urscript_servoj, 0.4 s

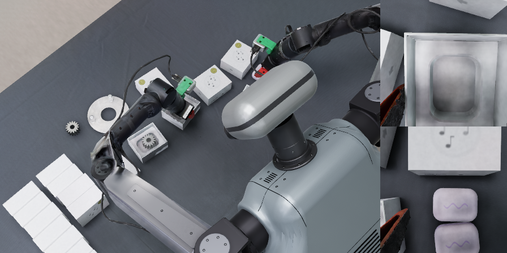R joints 15 109 -50 -46 -61 57, 393 -350 70, 41 9 -91, 22 -98 0, 91. L joints -24 169 -91 20 66 -4, 456 -35 62, 8 -34 -94, -97 -24 0, 82. Camera -81 399 1390, 32 -28 -90, -66 -75 0
servoj([0.2628, 1.9106, -0.8799, -0.8008, -1.0661, 1.0013]) # right
rq_move(1) # right
servoj([-0.4112, 2.9534, -1.5814, 0.3528, 1.1499, -0.0645]) # left
rq_move(27) # left

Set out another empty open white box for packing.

rq_move(0) # right
servoj([-0.4673, 2.9424, -1.5429, 0.3046, 1.1733, -0.0894]) # left
rq_move(142) # left
